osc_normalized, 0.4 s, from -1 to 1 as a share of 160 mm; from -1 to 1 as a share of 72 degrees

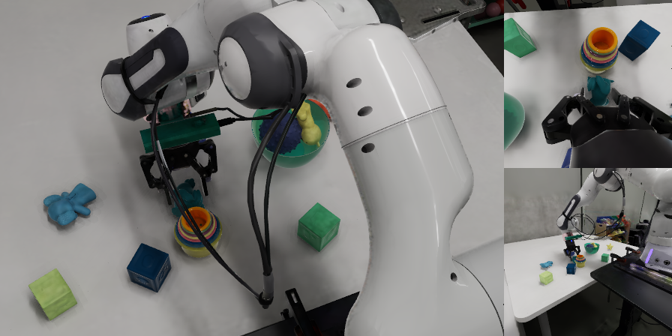R 526 153 26, -49 2 -87, 9 100 -2, 66. Camera -180 300 1135, 53 -21 -82, -37 -93 0

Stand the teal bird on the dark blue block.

[-0.001, 0.000, -0.005, -0.003, 0.000, 0.003, 0.71]
